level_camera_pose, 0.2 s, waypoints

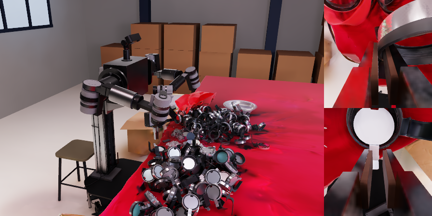R -35 773 1593, 3 99 -17, -75 -9 -66, 9. L 88 783 1967, 41 72 56, 51 32 -80, 5. Camera 856, 0 34 94, 100 0 0
R491693648503599483425491434009 L522696742541572556551532420005

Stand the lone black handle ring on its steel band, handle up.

L521694741541572556551532420001
